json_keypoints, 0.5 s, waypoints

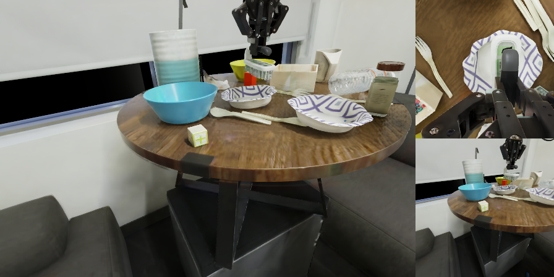R 537 99 142, 8 -2 -100, 21 98 -1, 17. Camera 174 497 187, 74 -48 -47, -57 -82 -6
{"arm": {"points": [527.9, 101.3, 261.1, 533.2, 80.5, 141.6, 541.0, 116.6, 141.4]}}

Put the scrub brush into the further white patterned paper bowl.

{"arm": {"points": [552.9, 103.3, 213.8, 561.7, 90.3, 94.4, 568.0, 109.4, 94.5]}}
